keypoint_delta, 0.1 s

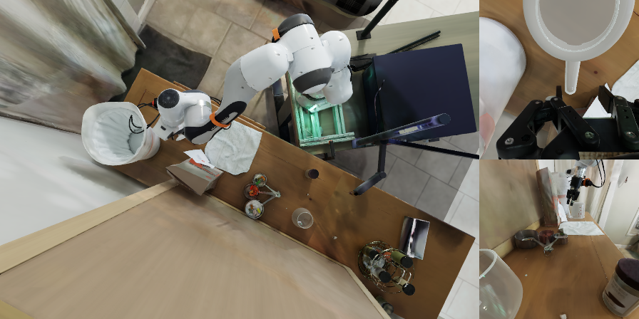R -259 1250 148, -9 96 -26, 99 12 10, 55. Camera 1368, 0 100 4, 100 0 0

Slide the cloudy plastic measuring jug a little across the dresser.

R492519496502502508494501505
